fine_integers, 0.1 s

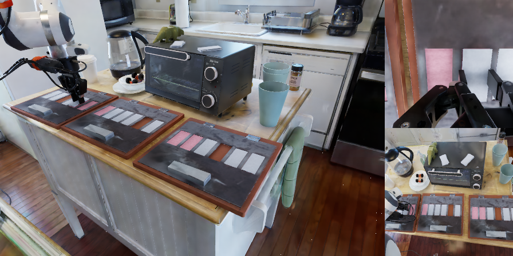R 477 274 31, 0 0 -100, -2 100 0, 34. Camera 1 -567 410, 71 47 -52, 54 -84 -3
47713,27380,3094,308,-31400,-9,3350

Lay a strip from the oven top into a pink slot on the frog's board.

47600,27213,3053,306,-31372,50,477
